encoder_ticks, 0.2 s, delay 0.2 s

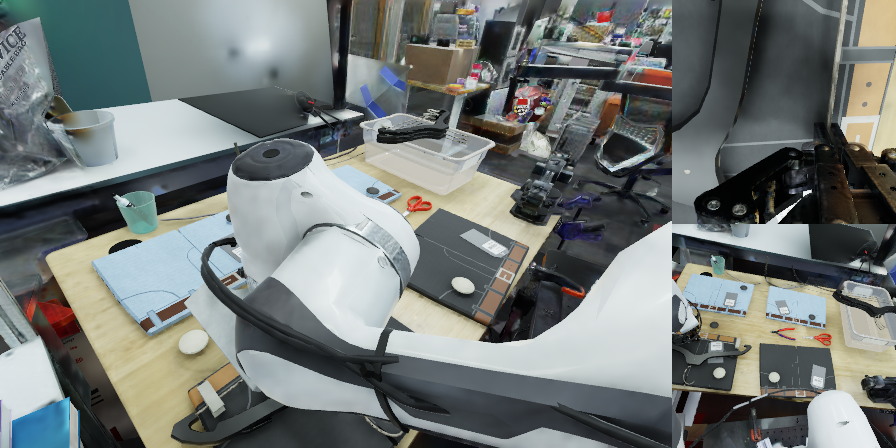R joints 97 81 -72 -100 73 115 103, 514 362 37, 8 -17 -98, 97 -19 12, 5. Camera 308 608 481, 42 -71 -56, -83 -55 7
3156,2968,1227,907,2880,3351,3222,5

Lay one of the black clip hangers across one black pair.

3138,2959,1237,931,2871,3354,3225,0
